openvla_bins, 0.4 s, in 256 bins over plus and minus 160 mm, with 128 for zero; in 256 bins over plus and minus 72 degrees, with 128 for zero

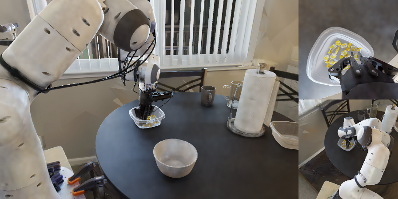R -33 119 1046, -13 96 25, -61 12 -78, 24. Camera 541, 0 -92 -39

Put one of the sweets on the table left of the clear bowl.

128 129 128 128 128 128 70
